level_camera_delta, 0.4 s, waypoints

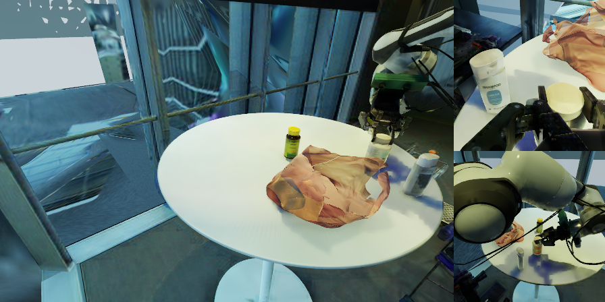R 449 286 577, -40 45 -80, -89 0 45, 40. Camera 404, -1 48 88, 100 2 0

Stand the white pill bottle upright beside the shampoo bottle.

R502528500501499500460
